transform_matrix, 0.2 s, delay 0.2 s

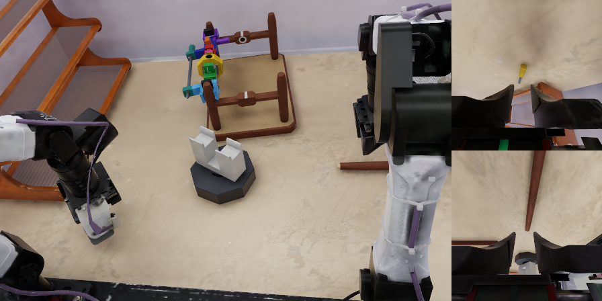R 341 -299 74, 4 -14 -99, -99 -13 -2, 42. L 212 258 54, 13 12 -98, -65 76 0, 40. Camera -250 -196 701, 65 21 -73, 14 -98 -16
right matrix: 0.130 -0.991 0.041 0.341 -0.981 -0.134 -0.138 -0.299 0.142 -0.022 -0.990 0.074; gripper: 0.042
left matrix: -0.750 -0.648 0.134 0.212 -0.637 0.762 0.118 0.258 -0.179 0.003 -0.984 0.054; gripper: 0.040

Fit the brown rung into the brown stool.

right matrix: 0.029 -1.000 0.000 0.336 -0.968 -0.028 -0.248 -0.317 0.248 0.007 -0.969 0.053
left matrix: -0.751 -0.648 0.123 0.210 -0.638 0.761 0.116 0.259 -0.169 0.008 -0.986 0.054
